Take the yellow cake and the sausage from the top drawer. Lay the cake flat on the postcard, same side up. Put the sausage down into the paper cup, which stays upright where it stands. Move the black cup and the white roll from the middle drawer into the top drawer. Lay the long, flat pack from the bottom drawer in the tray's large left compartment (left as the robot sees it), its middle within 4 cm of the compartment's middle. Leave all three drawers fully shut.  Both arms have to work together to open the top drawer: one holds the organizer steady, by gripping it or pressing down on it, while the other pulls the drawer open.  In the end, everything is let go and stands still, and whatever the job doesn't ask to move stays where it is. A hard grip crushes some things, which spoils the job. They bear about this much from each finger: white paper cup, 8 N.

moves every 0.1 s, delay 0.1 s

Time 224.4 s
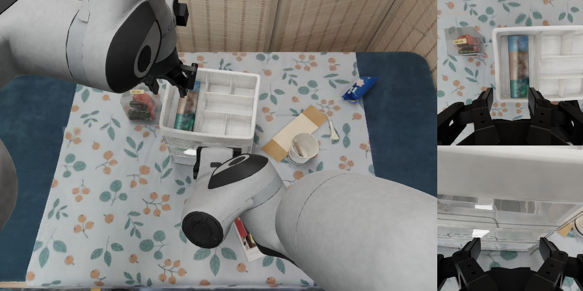C567 R504694320514577563599489491080e546559230 L474642339503600508599498484048e438555221

R506500507
R505500506
R504500505
R504500505
R504500505
R504500505
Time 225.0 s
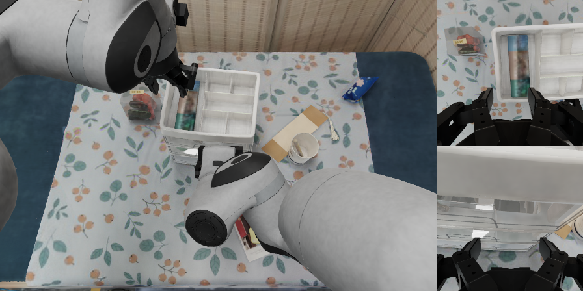C567 R505694321513576563599489493080e546559230 L474642339503600508599498484048e438555221

R503500503
R502500502
hold
hold
hold
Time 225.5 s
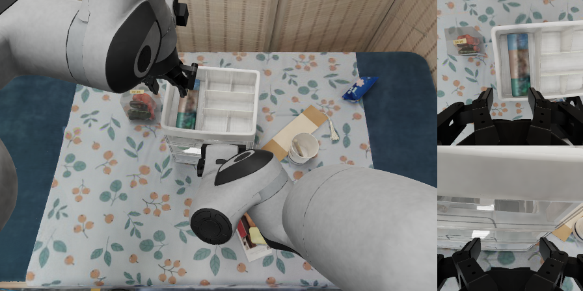C567 R506694322512576564599490493080e546560231 L474642339503600508599498484048e438555221

hold
R499499495
R499499491
R498494488
R497489485
R495477485
R494465486
R494457487
R495454489
